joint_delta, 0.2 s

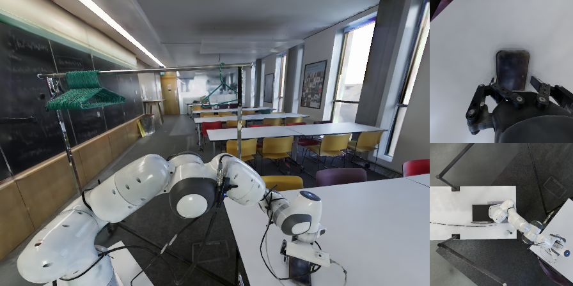R joints -41 57 9 -78 -9 133 -49, 598 -409 10, -2 1 -100, -33 94 2, 88. Camera -22 -540 721, 70 66 -29, 68 -73 -3

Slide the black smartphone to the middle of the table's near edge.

R499513501509500515497500
